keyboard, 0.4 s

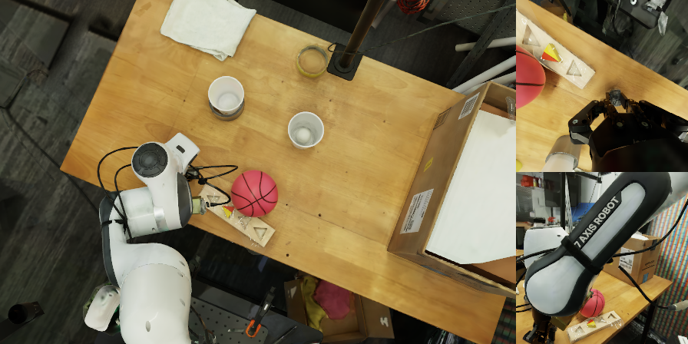R -209 1328 155, 0 100 0, -100 0 -7, 25. Camera 1361, 0 99 13, 100 0 0

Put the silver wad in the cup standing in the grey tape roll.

> d4 r49 w6 x11
